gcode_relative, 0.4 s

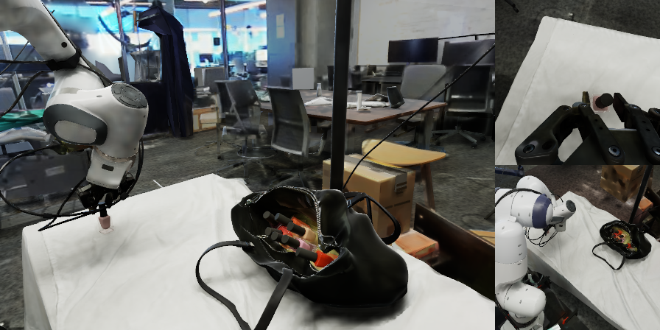R 430 382 75, -18 55 -82, 96 29 -1, 38. Camera 319 -477 421, 51 80 -31, 84 -55 -4

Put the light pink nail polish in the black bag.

G91 G1 X-0.1 Y-0.3 Z0.6 A0.0 B0.0 C0.0 S38.0
